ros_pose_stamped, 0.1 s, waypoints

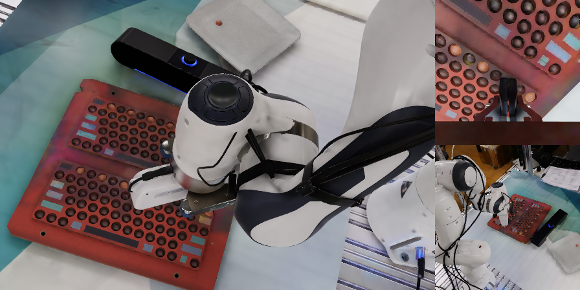R 401 141 33, 0 0 -100, -79 -61 0, 0. Camera 385 415 733, 1 -50 -87, -93 -31 18
pose: {position: {x: 0.4008, y: 0.1407, z: 0.0331}, orientation: {x: -0.898, y: 0.439, z: 0.001, w: 0.000}}
gripper: {position: 0.0000}

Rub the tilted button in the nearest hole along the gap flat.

pose: {position: {x: 0.3771, y: 0.1393, z: 0.0667}, orientation: {x: -0.898, y: 0.440, z: 0.002, w: 0.000}}
